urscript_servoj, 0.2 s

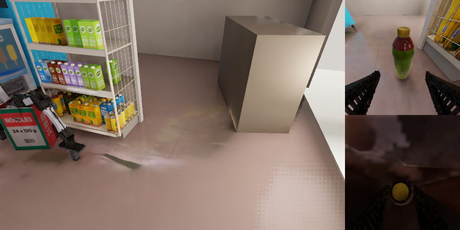R joints 81 126 103 -26 -23 -24, 25 160 125, -29 66 -70, 92 40 -1, 50. L joints -14 99 19 58 0 1, 377 323 69, 90 -23 -38, -25 -97 0, 94. Camera -907 -1571 1074, 80 27 -53, 32 -95 0
servoj([1.4122, 2.2030, 1.7950, -0.4463, -0.4091, -0.4259]) # right
rq_move(120) # right
servoj([-0.2395, 1.7249, 0.3386, 1.0044, 0.0007, 0.0164]) # left
rq_move(1) # left

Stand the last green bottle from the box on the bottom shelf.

servoj([1.4122, 2.2030, 1.7950, -0.4448, -0.4091, -0.4258]) # right
rq_move(136) # right
rq_move(0) # left
